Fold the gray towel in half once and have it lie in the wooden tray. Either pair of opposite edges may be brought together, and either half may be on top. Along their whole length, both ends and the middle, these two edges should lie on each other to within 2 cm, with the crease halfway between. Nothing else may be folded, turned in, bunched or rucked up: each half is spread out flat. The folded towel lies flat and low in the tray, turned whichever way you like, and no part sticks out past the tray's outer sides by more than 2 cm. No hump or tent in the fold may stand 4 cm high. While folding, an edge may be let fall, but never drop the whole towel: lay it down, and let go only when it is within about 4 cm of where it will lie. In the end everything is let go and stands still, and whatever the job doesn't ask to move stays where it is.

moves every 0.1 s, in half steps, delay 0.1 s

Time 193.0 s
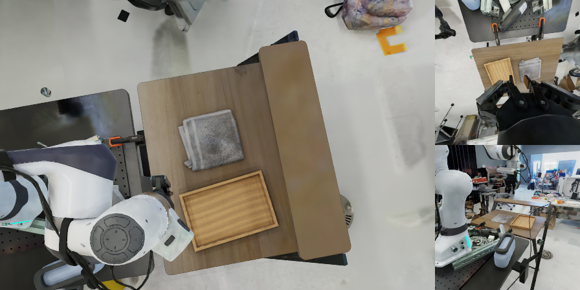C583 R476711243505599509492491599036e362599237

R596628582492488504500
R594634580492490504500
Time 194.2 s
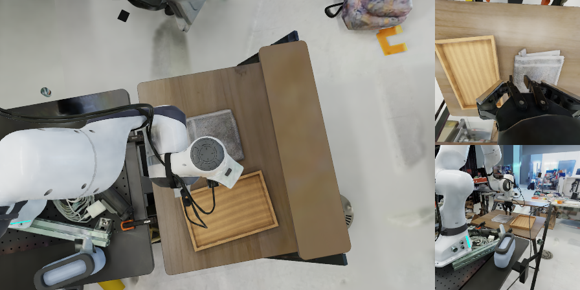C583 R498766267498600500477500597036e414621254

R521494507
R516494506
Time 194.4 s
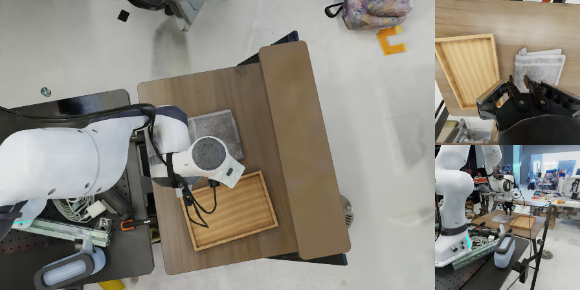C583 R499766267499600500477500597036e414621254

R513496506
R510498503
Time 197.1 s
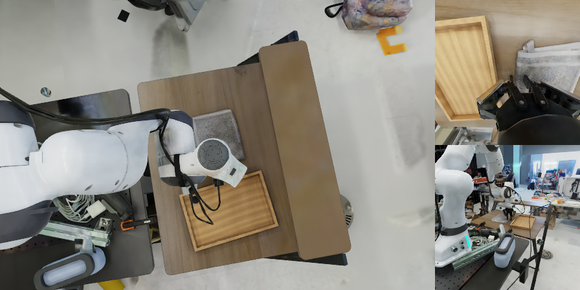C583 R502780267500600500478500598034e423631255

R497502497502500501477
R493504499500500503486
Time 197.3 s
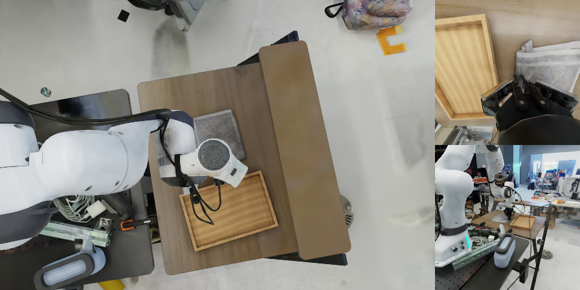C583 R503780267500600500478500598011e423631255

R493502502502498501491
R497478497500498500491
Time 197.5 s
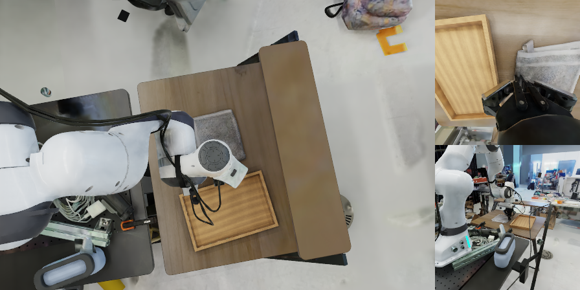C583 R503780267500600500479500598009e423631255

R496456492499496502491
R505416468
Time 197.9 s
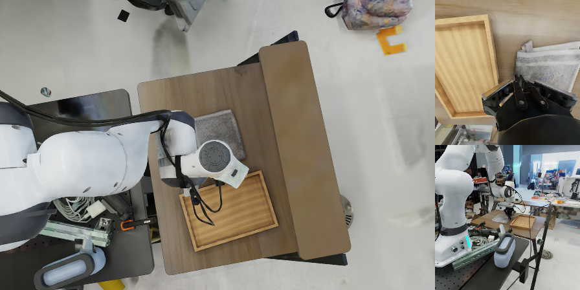C583 R503777266500600500477500597009e422629254

R526368377499492502491
R529396358499492502491
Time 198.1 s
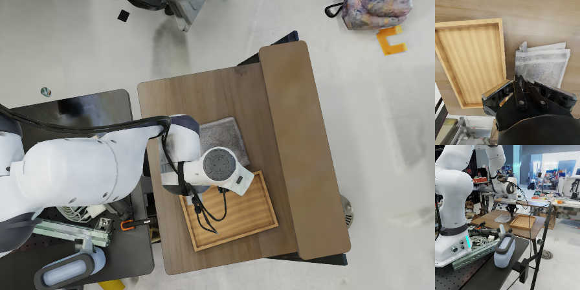C583 R506769260500600501475500597009e419626251

R530422351499492502491
R531450352499494502491
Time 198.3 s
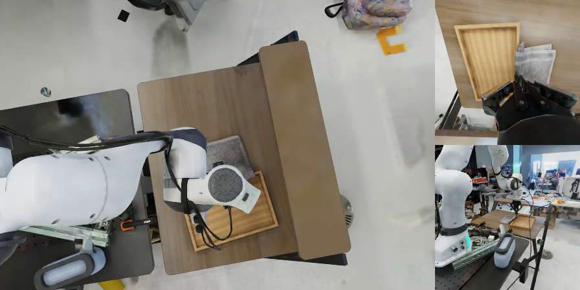C583 R509762249501600501473499596009e417623246

R534466355499494502491
R537476364
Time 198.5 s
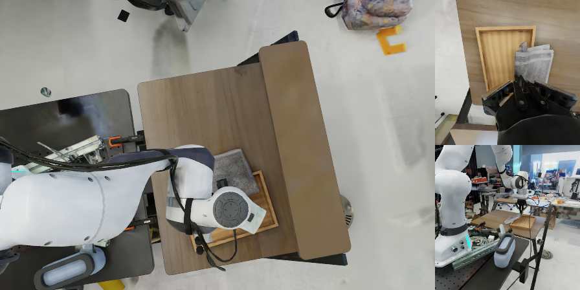C583 R512759237501600501472500596009e417623242

R541486375
R536492400
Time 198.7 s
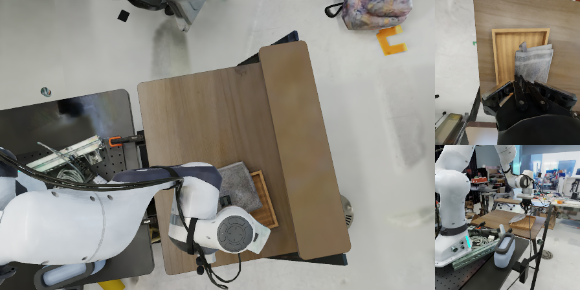C583 R514757226501600501471500596009e417623238

R532496420
R523496454
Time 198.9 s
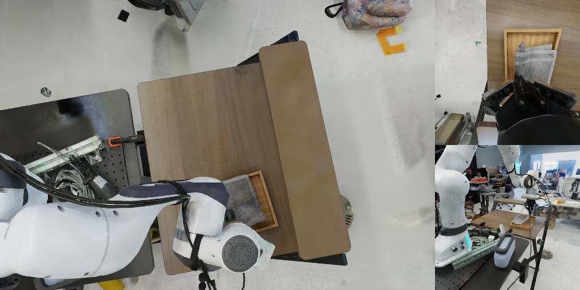C583 R516758218501600501471500596009e419625235

R516492477
R511488493
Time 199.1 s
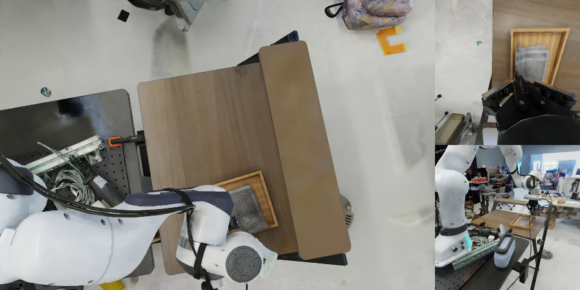C583 R517759214501600501471500596009e420627233

R507486498
R504484498
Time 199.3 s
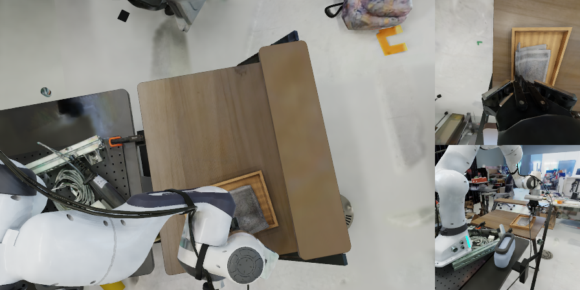C583 R518759214501600501470500596009e421627233

R503484500
R503486500
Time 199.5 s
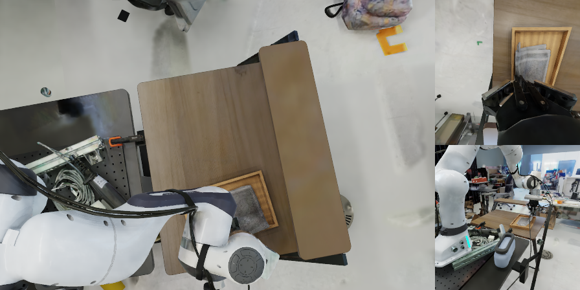C583 R518759214500600501470499596009e421628233

R501488498
R497492497
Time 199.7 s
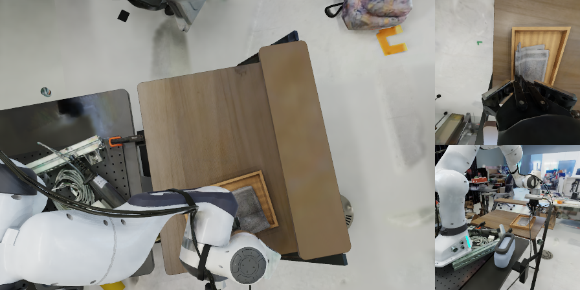C583 R519758214500600501470499595009e421628233

R497496497
R496496499
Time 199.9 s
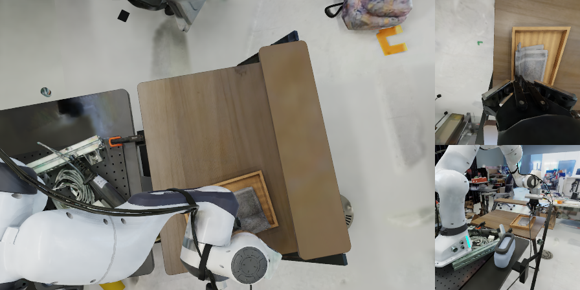C583 R519757214500600500470500595009e421627234

R496498499
R497498500
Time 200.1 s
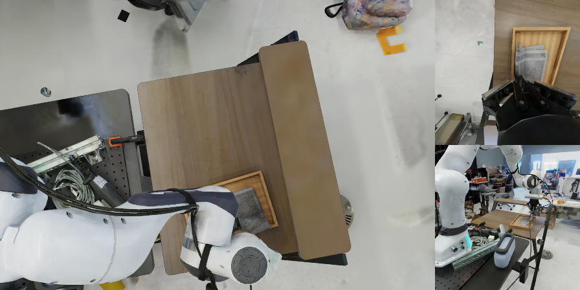C583 R519757214500600500470500595009e421627234

R497498500
R496498502
R496498502
R496498502
R496498502
R496498502
R496498502
hold
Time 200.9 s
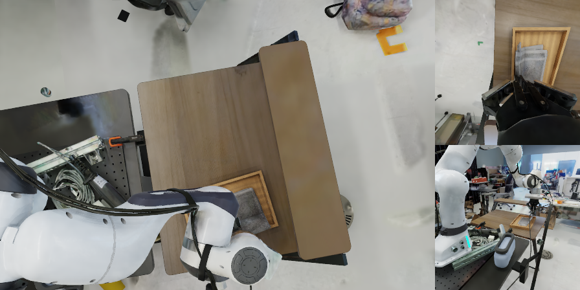C583 R519757214500600500470500595009e421627234

R486498533
R477496566
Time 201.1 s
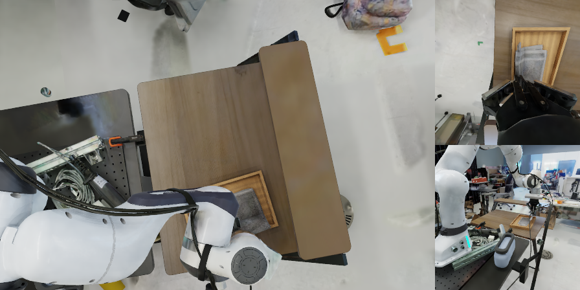C583 R519757214500600500470500595009e421627234

R470500597
R464504616
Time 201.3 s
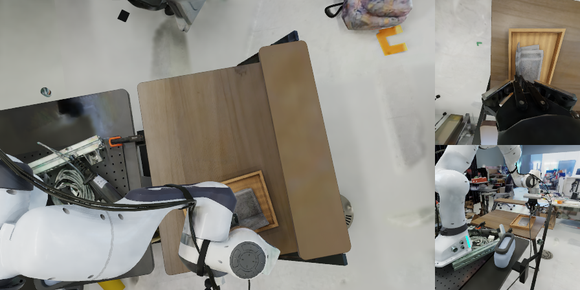C583 R517757218499600501470499595009e420626236

R464528613
R466548604
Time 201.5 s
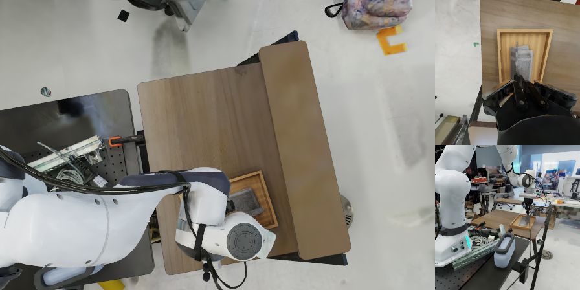C583 R514757228498600501470499595009e418624239

R474572582
R482586563
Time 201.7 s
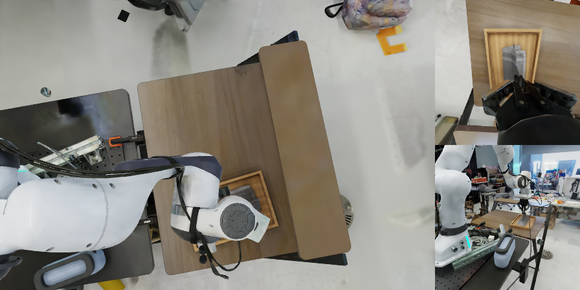C583 R511760236498600501469499595009e418624242

R495584537
R505582522
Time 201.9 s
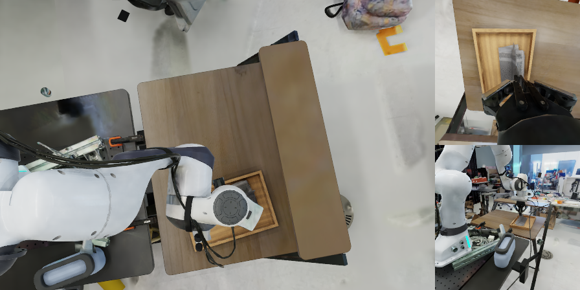C583 R508765241498600501469499595009e418624244

R512562510
R513558503
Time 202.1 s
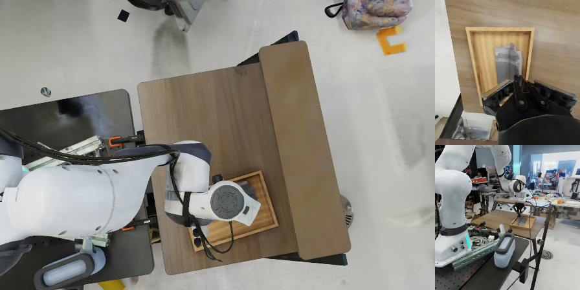C583 R507768243498600500469499595009e419625245

R517540501
R520524501
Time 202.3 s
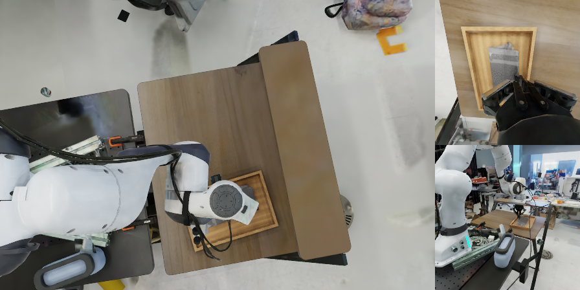C583 R506771243498600500470499595009e421627245

R523516503
R523514503
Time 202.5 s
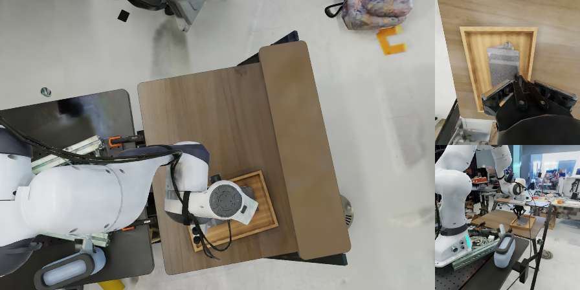C583 R506772243497600500470499595009e421627245

R520514504
R516514503
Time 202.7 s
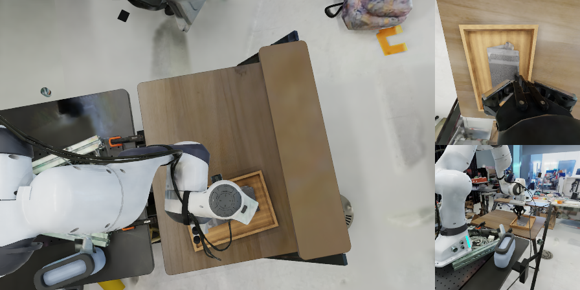C583 R507772243499600500470500595009e422628245

R511510499
R507504498
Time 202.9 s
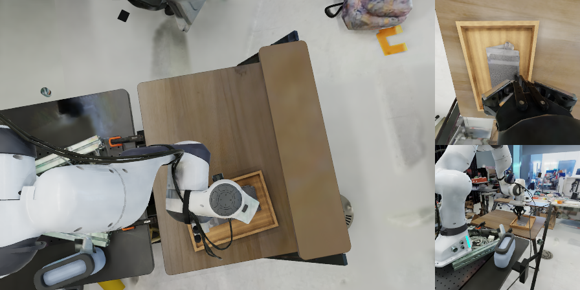C583 R508774244500600500471500596009e422629245

R504500495
R500498497
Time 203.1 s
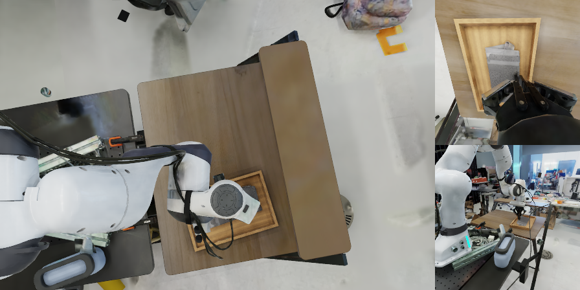C583 R509774244500600501471499596009e423630245

R498496499
R496498499
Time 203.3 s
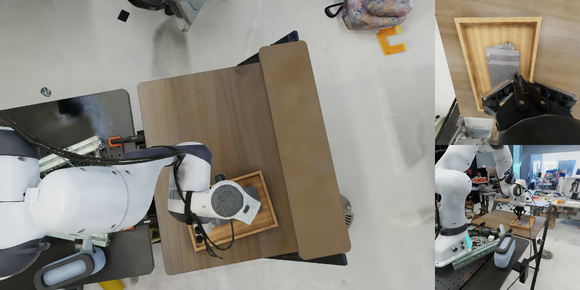C583 R510774243500600501471500596009e423630244

R496498499
R496498499
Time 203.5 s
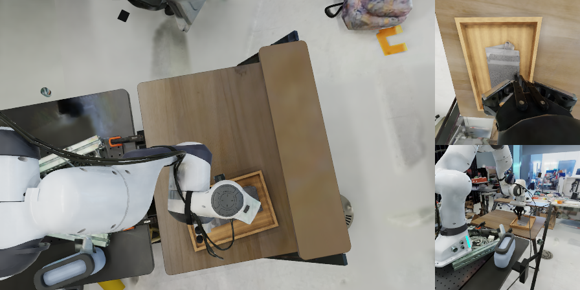C583 R510774243500600500470500596009e423630244

R496498499
R497498500
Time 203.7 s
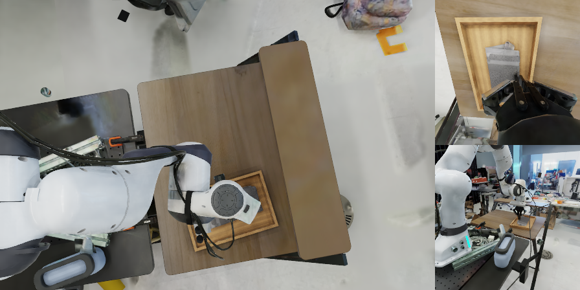C583 R510774243500600500470500595009e423630244

R497498500
R497498500
R497496500499498502540
R497496500499498502540
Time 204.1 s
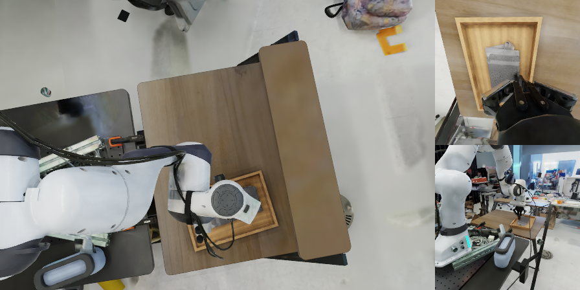C583 R510774243500600500470500595010e423630244

R497494500500500500540
R497492500500500500540
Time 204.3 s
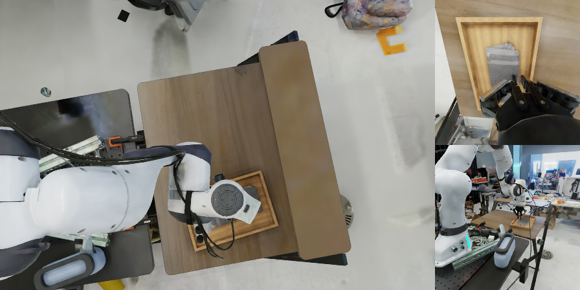C583 R510774243500600500470500595024e423630244

R497466500500500500540
R497442500500500500540
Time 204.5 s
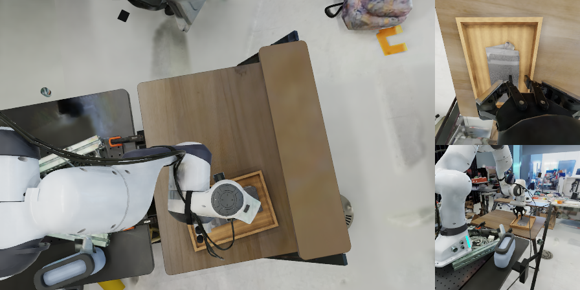C583 R510774243500600500470500595043e423630244

R494402501500500503540
R489372501500500503532
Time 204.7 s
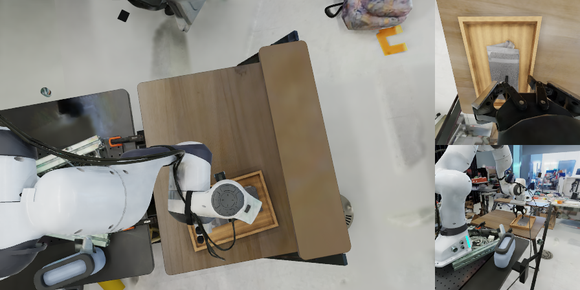C583 R510772243501600500470500595056e422629244

R486366499500500503522
R481372498500500503513
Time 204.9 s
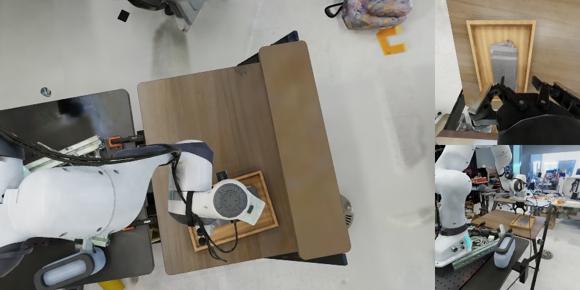C583 R512762244501600500470500595080e418624244

R477414497
R474456497
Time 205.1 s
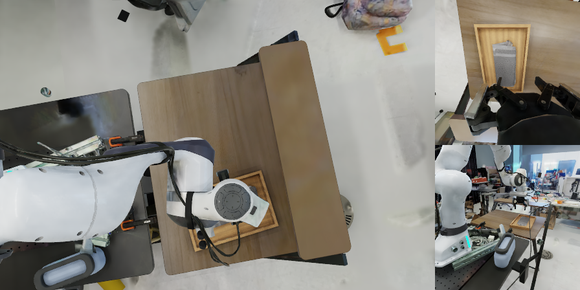C583 R512752244501600501470500595088e414620244

R474486497
R477502497
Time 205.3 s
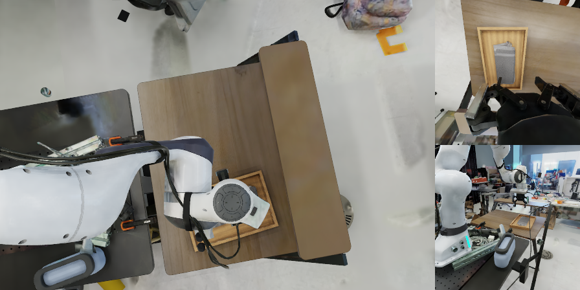C583 R512749244501600501470500595088e412618243

R480504496
R485500496
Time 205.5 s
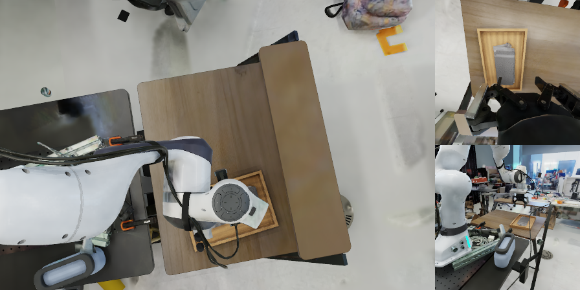C583 R511749244501600501470499595088e411618243

R488496498
R493494499
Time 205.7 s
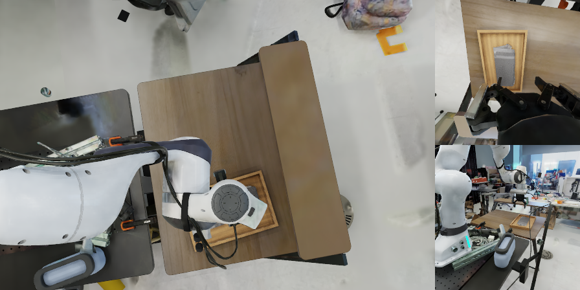C583 R510750243500600501470499595088e411618243

R494494501
R496496502
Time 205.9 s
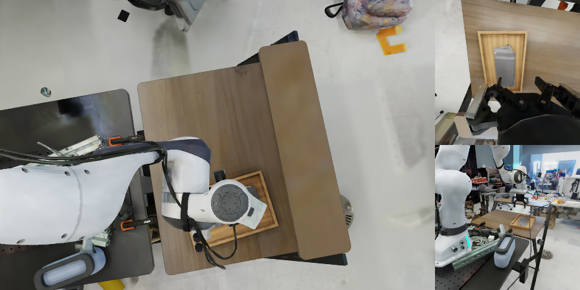C583 R510749243500600500470500595088e411618244

hold
hold
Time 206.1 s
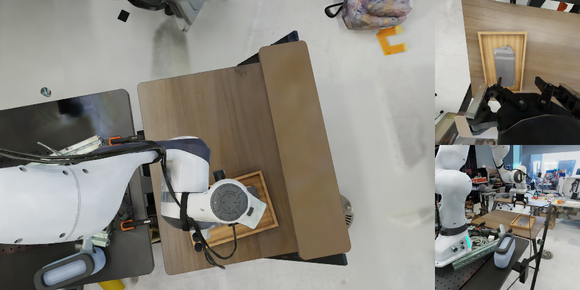C583 R509749243500600500470500595088e411617244

hold
hold
